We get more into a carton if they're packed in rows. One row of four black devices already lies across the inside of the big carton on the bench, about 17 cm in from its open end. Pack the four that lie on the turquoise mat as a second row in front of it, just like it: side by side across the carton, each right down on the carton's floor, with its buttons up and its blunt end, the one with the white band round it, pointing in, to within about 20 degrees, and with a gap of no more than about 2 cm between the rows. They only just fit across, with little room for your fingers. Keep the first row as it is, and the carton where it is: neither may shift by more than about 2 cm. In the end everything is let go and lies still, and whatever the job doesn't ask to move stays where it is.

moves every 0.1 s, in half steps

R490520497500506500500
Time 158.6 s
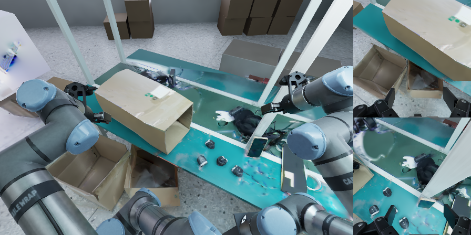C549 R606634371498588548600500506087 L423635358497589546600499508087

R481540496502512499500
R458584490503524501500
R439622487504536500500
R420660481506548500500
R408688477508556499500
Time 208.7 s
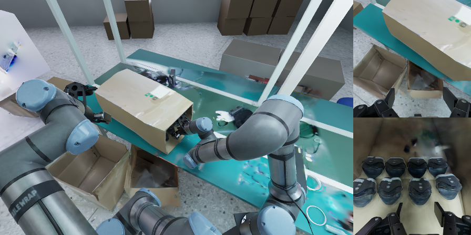C549 R500725412451577541560496580060 L423635358497589546600499508087

R623482363492500507514
R603484383494500507515
R584486406493500505513
R555490438495500504513
R534492461497500503513
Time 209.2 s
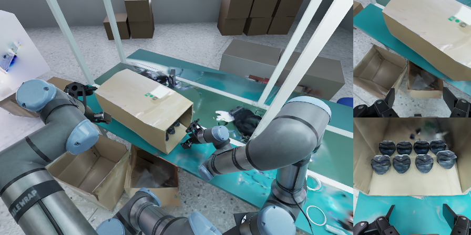C549 R517723394448577538560501580086 L423635358497589546600499508087

R518494480
R509496490
R505496496
R503496497
hold
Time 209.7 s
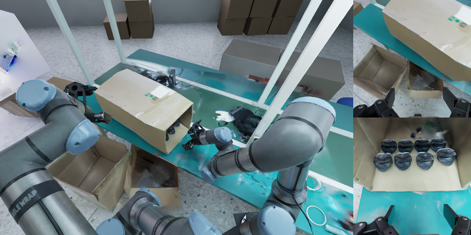C549 R518722392448577537560502580087 L423635358497589546600499508087

hold
hold
hold
hold
hold
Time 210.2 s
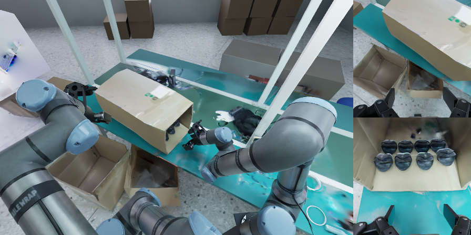C549 R518722392448576538560502580087 L423635358497589546600499508087

hold
hold
hold
hold
hold
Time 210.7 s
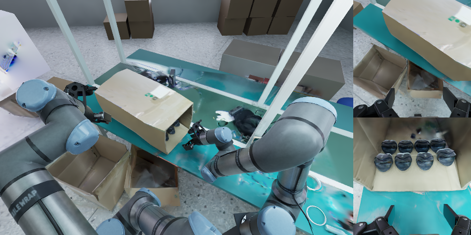C549 R518722392448576538560502580087 L423635358497589546600499508087

hold
hold
hold
hold
hold
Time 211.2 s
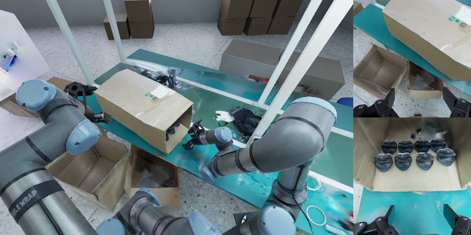C549 R518722392448576538560502580087 L423635358497589546600499508087

done
